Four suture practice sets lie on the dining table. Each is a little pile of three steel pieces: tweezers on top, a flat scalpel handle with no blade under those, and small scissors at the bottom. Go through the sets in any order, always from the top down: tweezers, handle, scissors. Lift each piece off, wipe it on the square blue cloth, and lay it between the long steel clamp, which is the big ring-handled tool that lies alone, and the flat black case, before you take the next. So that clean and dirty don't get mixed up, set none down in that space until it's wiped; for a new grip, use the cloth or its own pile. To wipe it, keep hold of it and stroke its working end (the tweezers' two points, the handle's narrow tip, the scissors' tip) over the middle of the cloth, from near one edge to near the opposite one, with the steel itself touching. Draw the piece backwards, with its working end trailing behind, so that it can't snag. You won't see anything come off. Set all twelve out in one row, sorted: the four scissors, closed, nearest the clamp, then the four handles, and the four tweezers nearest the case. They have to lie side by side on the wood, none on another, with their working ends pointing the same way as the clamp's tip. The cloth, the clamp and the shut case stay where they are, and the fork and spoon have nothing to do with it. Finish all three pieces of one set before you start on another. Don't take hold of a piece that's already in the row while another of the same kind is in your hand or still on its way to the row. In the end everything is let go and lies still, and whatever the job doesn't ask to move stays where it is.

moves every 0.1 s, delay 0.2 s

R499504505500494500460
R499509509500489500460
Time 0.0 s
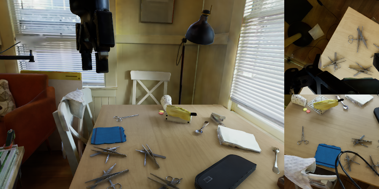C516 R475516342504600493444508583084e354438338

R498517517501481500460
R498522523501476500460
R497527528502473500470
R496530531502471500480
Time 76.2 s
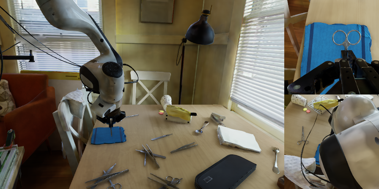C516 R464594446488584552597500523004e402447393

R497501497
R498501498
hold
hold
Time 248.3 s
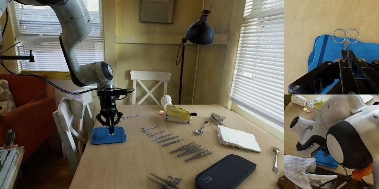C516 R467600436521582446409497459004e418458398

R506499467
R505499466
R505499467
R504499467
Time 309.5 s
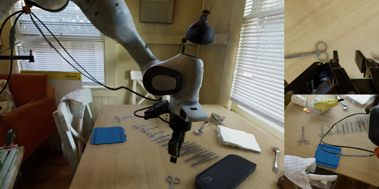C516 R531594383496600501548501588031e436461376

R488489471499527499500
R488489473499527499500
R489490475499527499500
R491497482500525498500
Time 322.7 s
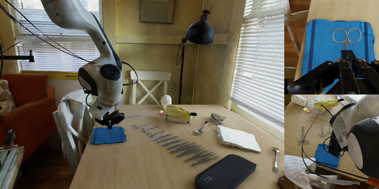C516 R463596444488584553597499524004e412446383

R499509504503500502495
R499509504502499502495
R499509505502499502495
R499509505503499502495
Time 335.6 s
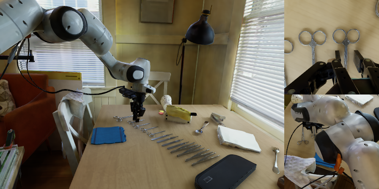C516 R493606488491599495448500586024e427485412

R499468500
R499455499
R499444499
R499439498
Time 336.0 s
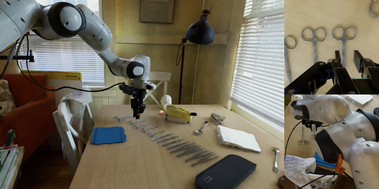C516 R493600488491600496448499586024e426482411

R498438497
R498458497
R498478497
R499496497
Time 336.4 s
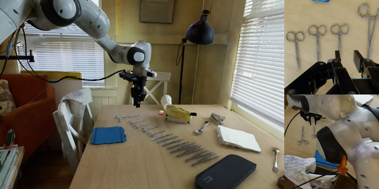C516 R493582489491600496448499586024e423474408

R500505498
R501507499
R502504501
R503502503
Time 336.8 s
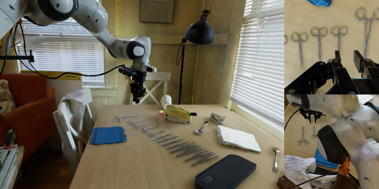C516 R492578487491599495448499586024e422471407

R503501504
R504501504
R504501504
R504501504
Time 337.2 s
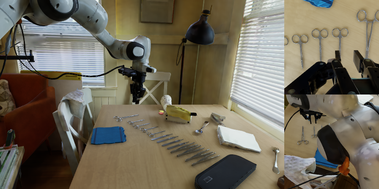C516 R492578487491599495448500586024e422471407

R504501504
R503501503
R502501502
R502501501
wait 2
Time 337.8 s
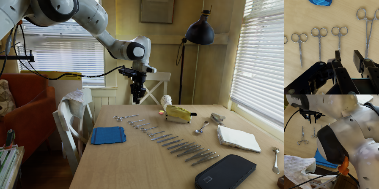C516 R492578488491599495448500586024e422472407

hold
hold
hold
hold
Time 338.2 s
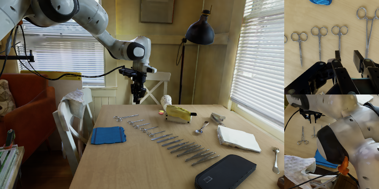C516 R493579488491600495448500586024e422472407

hold
hold
hold
hold
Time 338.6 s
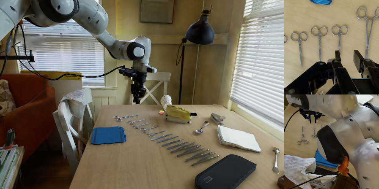C516 R493579488491600495448500586024e422472407

hold
hold
hold
hold
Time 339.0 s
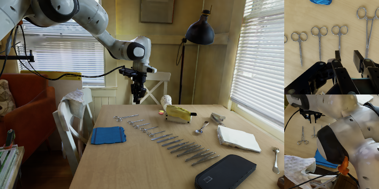C516 R493579488491600495449500586024e422472407

hold
hold
hold
hold
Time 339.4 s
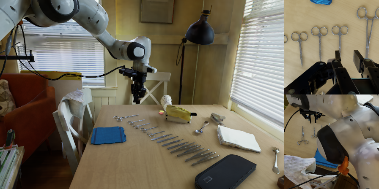C516 R493579488491600495449500586024e423472407

done
